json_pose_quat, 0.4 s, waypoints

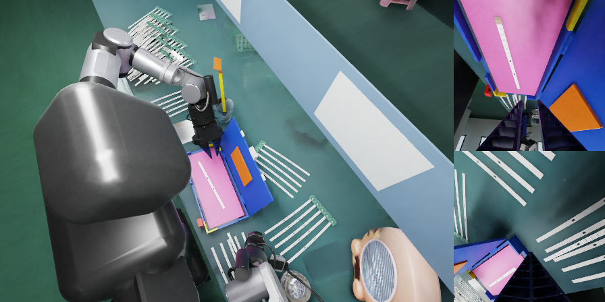R 240 -187 92, 31 29 -91, -67 -61 -42, 0. L 265 160 136, -7 -52 -85, 100 1 -8, 24. Camera 142 -192 969, 19 37 -91, 89 -46 0
{"right": {"position": [0.240, -0.187, 0.092], "rotation": [0.199, -0.893, 0.394, -0.087], "gripper": 0.000}, "left": {"position": [0.265, 0.160, 0.136], "rotation": [0.163, 0.670, 0.690, -0.220], "gripper": 0.024}}

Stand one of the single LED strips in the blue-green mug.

{"right": {"rotation": [0.198, -0.893, 0.394, -0.087]}, "left": {"position": [0.207, 0.187, 0.057], "rotation": [0.195, 0.668, 0.691, -0.195], "gripper": 0.023}}
